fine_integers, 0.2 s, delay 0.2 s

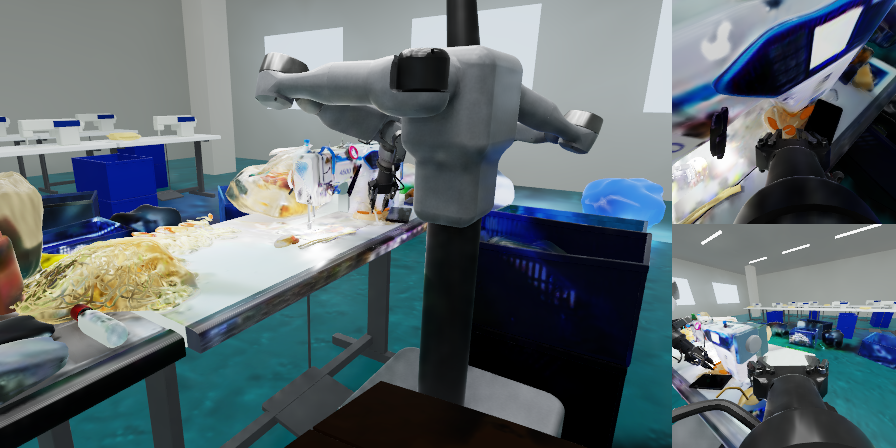R 302 -561 204, 83 49 -27, 50 -87 -2, 88. L 299 -151 30, 36 -30 -88, -65 -76 0, 31. Camera -383 1030 362, 56 -78 -27, -81 -58 0
30168,-56099,20356,-21933,-5696,-16616,8776,29873,-15140,2974,27200,-9971,6847,3108

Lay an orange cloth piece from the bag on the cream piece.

30168,-56099,20356,-21933,-5697,-16616,8780,29397,-14696,3722,27185,-9997,6857,0
